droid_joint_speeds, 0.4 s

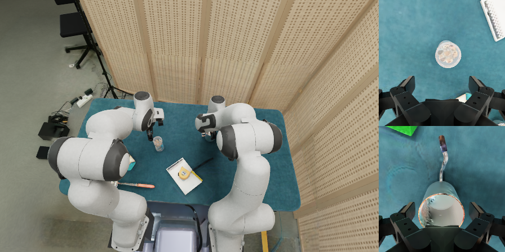R joints 4 23 6 -126 -5 148 47, 545 -145 66, -1 0 -100, -98 -21 1, 85. L joints -6 -6 1 -147 1 140 24, 440 212 170, -1 1 -100, -96 -26 0, 85. Camera -178 -43 1234, 54 3 -84, 9 -100 2

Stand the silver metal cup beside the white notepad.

[0.02, 0.00, -0.02, 0.00, 0.01, 0.00, -0.01, 0.00, 0.03, -0.04, 0.04, 0.00, 0.01, -0.04, 0.06, 0.00]
